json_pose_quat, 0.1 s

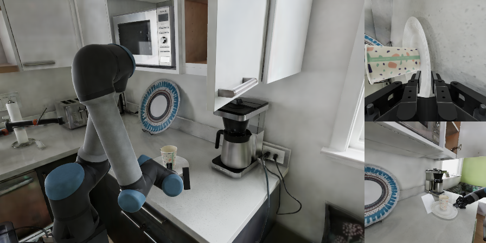R 423 -60 33, 60 66 -46, -31 -33 -89, 17. Camera -190 -679 636, 71 61 -35, 64 -76 -3
{"arm": {"position": [0.423, -0.060, 0.033], "rotation": [0.487, -0.795, 0.310, -0.186], "gripper": 0.017}}

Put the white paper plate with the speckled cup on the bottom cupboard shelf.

{"arm": {"position": [0.425, -0.061, 0.035], "rotation": [0.496, -0.789, 0.307, -0.193], "gripper": 0.006}}
